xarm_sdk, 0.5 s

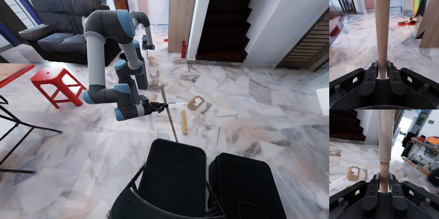R 441 -668 635, 82 51 -25, 57 -74 36, 18. L -26 999 417, -10 87 -49, 99 7 -8, 17. Camera 476 -1114 1162, -5 61 -79, 100 8 0
right.set_servo_cartesian([440.9, -667.9, 634.9, 125.2, -64.2, 89.6])
right.set_gripper_position(175)
left.set_servo_cartesian([-25.7, 999.4, 417.2, -170.9, -60.2, 85.9])
left.set_gripper_position(166)

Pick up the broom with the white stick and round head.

right.set_servo_cartesian([424.7, -707.1, 626.8, 121.3, -66.3, 93.5])
right.set_gripper_position(0)
left.set_servo_cartesian([-25.7, 999.5, 405.1, -170.9, -60.2, 85.9])
left.set_gripper_position(3)
